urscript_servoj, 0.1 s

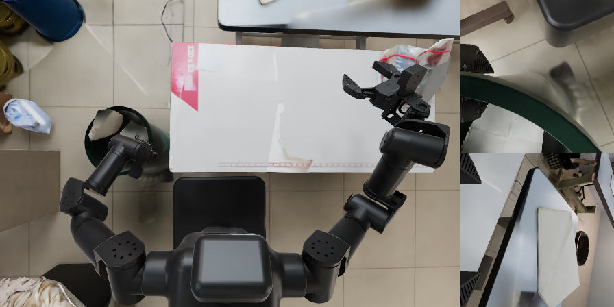R joints -25 -49 -15 -106 -17 72 51, 584 -442 1001, 73 32 -60, 40 -92 0, 108. L joints -27 50 -54 -80 -111 -65 -15, 290 361 513, -1 -2 -100, 35 94 -2, 21. Camera 296 21 1754, 0 -6 -100, 1 -100 6
servoj([-0.4325, -0.8499, -0.2555, -1.8512, -0.2979, 1.2644, 0.8930]) # right
rq_move(0) # right
servoj([-0.4762, 0.8786, -0.9467, -1.3922, -1.9314, -1.1369, -0.2548]) # left
rq_move(205) # left

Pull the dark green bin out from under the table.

servoj([-0.5192, 0.9467, -0.9370, -1.4281, -1.9286, -1.1786, -0.2242]) # left
rq_move(255) # left
